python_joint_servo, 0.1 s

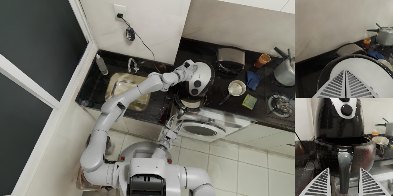R joints -97 3 -25 -115 -14 11 -50, 379 -215 74, 87 -47 -17, -48 -88 0, 61. L joints -18 3 58 -81 -73 49 26, 664 -301 333, 61 -65 -45, -73 -68 0, 0. Camera 16 9 1289, 40 0 -92, 4 -100 1
right.servo_j([-1.691, 0.057, -0.441, -2.005, -0.242, 0.197, -0.864])
right.gripper.move(0.061)
left.servo_j([-0.310, 0.046, 1.018, -1.417, -1.275, 0.852, 0.456])
left.gripper.move(0.000)

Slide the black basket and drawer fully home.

right.servo_j([-1.658, 0.104, -0.401, -1.977, -0.242, 0.188, -0.829])
right.gripper.move(0.062)
left.servo_j([-0.309, 0.045, 1.021, -1.412, -1.277, 0.857, 0.456])
